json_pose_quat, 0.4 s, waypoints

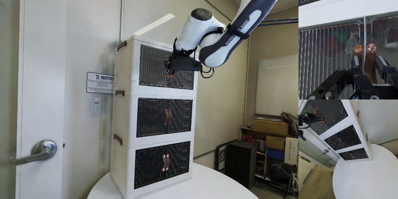R 734 9 674, 81 -40 -43, 45 90 0, 33. Camera 136 565 532, 82 -57 -3, -57 -82 5
{"arm": {"position": [0.734, 0.009, 0.674], "rotation": [0.521, 0.192, 0.822, -0.123], "gripper": 0.033}}

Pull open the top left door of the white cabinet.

{"arm": {"position": [0.736, 0.009, 0.678], "rotation": [0.523, 0.194, 0.821, -0.122], "gripper": 0.000}}
